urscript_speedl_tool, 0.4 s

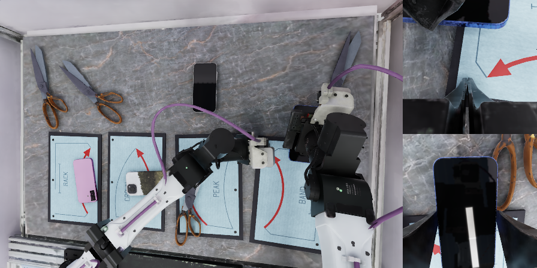R 155 617 -8, 5 85 52, 99 2 -12, 72. L 61 656 -51, 91 40 5, 6 0 -100, 0. Camera 681, -19 98 -3, 98 19 0

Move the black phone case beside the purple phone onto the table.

speedl(in_tool([0.089, -0.056, 0.087, 0.04, -0.02, -0.05]), a=5) # right
rq_move(83) # right
speedl(in_tool([0.000, 0.000, 0.000, 0.00, 0.00, 0.00]), a=5) # left
rq_move(255) # left
